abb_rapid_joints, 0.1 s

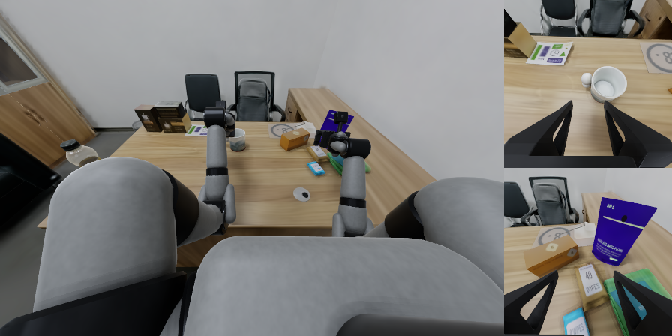R joints 1 6 12 -129 6 62 -1, 624 -285 143, 90 -11 -42, -12 -99 0, 89. L joints -12 -9 2 -118 -8 82 0, 648 190 149, 76 6 -65, 7 -100 -1, 51. Torso joints 560. Base. Camera 63 61 510, 69 0 -72, 1 -100 1
T_ROB_R: MoveAbsJ [0.7,5.6,11.8,-128.6,6.2,61.9,-1.0], vmax, fine, tool0;
T_ROB_R: g_MoveTo 89.3;
T_ROB_L: MoveAbsJ [-12.1,-8.7,2.3,-118.1,-8.1,82.2,-0.3], vmax, fine, tool0;
T_ROB_L: g_MoveTo 51.2;
Set_torso [560.0];
Set_base [0.0,0.0,0.0];

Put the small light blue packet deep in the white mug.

T_ROB_L: MoveAbsJ [-7.0,-4.2,5.6,-128.5,-7.0,82.8,-1.9], vmax, fine, tool0;
T_ROB_L: g_MoveTo 57.8;
